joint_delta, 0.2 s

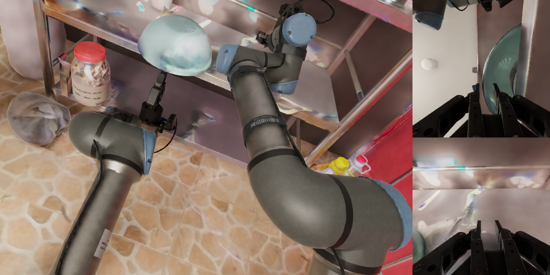R joints -70 -127 -55 -34 75 10, 925 -127 588, 82 2 -57, 3 -100 1, 27. L joints -85 -170 -50 112 89 86, 718 172 442, 31 1 95, 95 2 -31, 26. Camera -5 9 998, 70 -5 -72, 24 -92 30

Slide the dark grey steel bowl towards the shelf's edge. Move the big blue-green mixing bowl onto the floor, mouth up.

R500500500500500500499 L498518515469501502499
